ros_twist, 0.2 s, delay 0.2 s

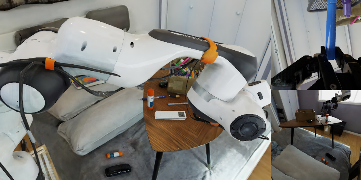R 745 -259 184, 79 54 -28, -51 84 18, 18. Camera 131 -523 575, 47 66 -58, 81 -59 -2

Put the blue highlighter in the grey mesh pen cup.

twist: {linear: {x: 0.000, y: 0.000, z: -0.081}, angular: {x: 0.00, y: 0.00, z: 0.00}}
gripper: {position: 0.000}
